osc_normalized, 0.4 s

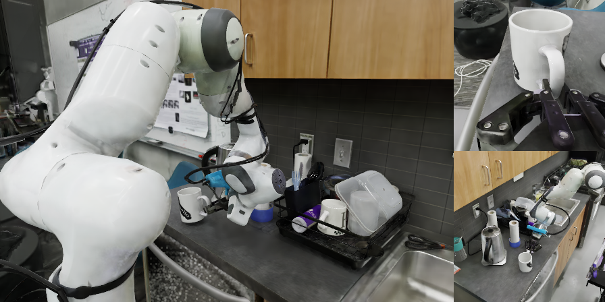R 492 360 63, -5 86 -51, 100 8 2, 17. Camera -99 -395 520, 65 72 -25, 74 -67 -1

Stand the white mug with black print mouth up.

[-0.001, 0.005, 0.004, -0.004, -0.002, 0.002, 1.00]
